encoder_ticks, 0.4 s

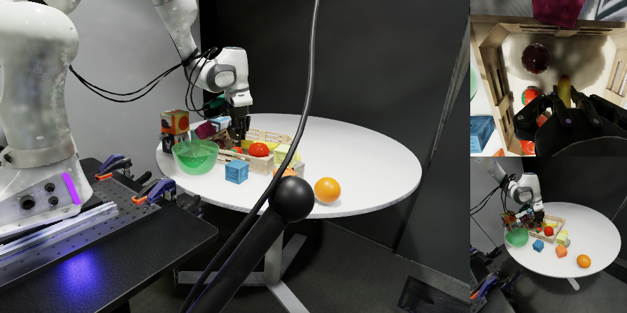R joints 16 44 -12 -108 23 156 67, 649 27 37, 12 1 -99, 98 18 12, 28. Camera -168 -680 437, 69 62 -39, 67 -74 0
2231,2554,1906,822,2313,3825,2811,28

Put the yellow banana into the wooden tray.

2215,2579,1925,846,2325,3841,2805,0
